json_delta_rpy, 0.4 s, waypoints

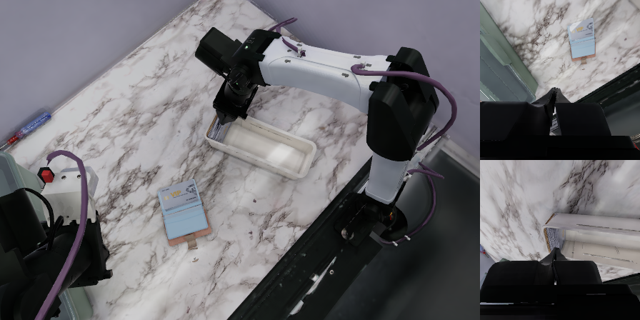R 401 -206 88, 23 3 -97, -92 -32 -23, 0. L 320 152 243, 32 -26 -91, -64 -77 -1, 0. Camera 149 3 752, 21 -22 -95, -72 -69 0

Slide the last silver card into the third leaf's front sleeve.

{"right": {"position": {"x": -0.6, "y": 0.3, "z": -11.5}, "rotation": {"roll": 0.1, "pitch": 0.4, "yaw": 0.3}}, "left": {"position": {"x": 0.2, "y": 0.3, "z": 0.0}, "rotation": {"roll": -0.3, "pitch": 0.3, "yaw": 0.0}}}
